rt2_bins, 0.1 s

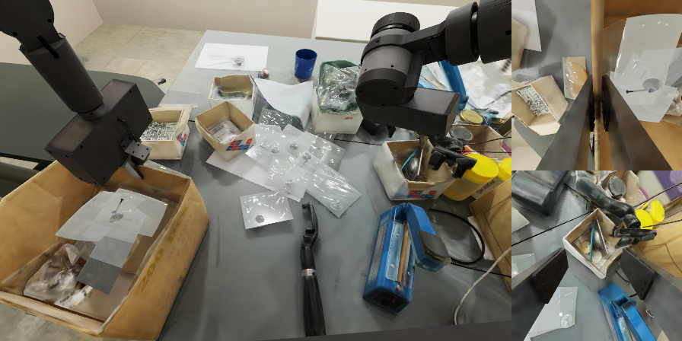R 523 -380 181, 15 -55 -82, -72 -63 29, 61. L 458 212 185, 4 -1 -100, -94 35 -4, 5. Base. Head -3 54. Camera 153 -8 585, 59 -4 -81, -7 -100 0

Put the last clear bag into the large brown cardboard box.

0 128 128 128 128 128 128 76 133 125 128 128 128 129 251 128 128 128 128 128
